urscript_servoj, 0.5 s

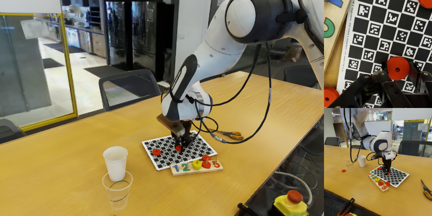R joints -7 37 -12 -117 14 158 71, 566 -208 25, 6 -3 -100, 98 -17 7, 37. Camera 105 450 593, 60 -68 -42, -74 -68 4
servoj([-0.1272, 0.6432, -0.2032, -2.0476, 0.2475, 2.7548, 1.2387])
rq_move(147)

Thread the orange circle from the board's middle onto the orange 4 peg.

servoj([-0.0672, 0.3767, -0.2844, -2.3129, 0.1923, 2.7604, 1.2554])
rq_move(255)
